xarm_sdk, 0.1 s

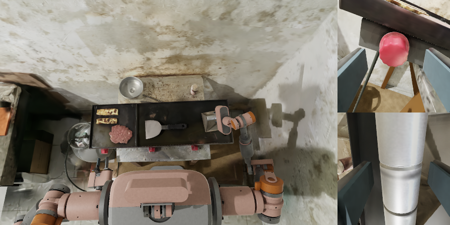R 430 -316 169, 42 5 -91, -90 -13 -42, 49. L 220 373 50, 98 0 -17, 6 -94 33, 52. Camera 53 -39 1324, 34 0 -94, -3 -100 -1
right.set_servo_cartesian([430.4, -316.1, 169.0, -155.0, -0.3, -82.0])
right.set_gripper_position(531)
left.set_servo_cartesian([220.2, 373.3, 50.0, 117.7, -67.9, 64.1])
left.set_gripper_position(570)

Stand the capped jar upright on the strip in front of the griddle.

right.set_servo_cartesian([430.2, -315.8, 169.8, -155.0, -0.2, -82.0])
right.set_gripper_position(522)
left.set_servo_cartesian([220.1, 373.4, 49.9, 117.7, -67.9, 64.1])
left.set_gripper_position(574)
